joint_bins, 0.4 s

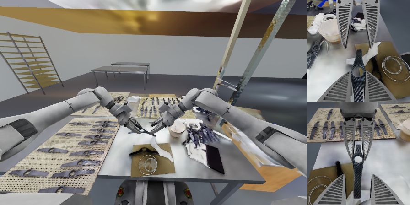R joints -26 -46 -45 -114 21 -53 61, 338 27 156, 5 67 -74, 100 -8 0, 58. L joints 25 59 47 -96 -22 20 -77, 344 111 134, -5 -66 -75, -100 8 0, 31. Base. Camera -120 25 613, 87 -1 -49, 1 -100 3

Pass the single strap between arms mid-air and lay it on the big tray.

128 128 128 128 128 128 128 123 128 128 128 128 128 128 128 43 128 128 136
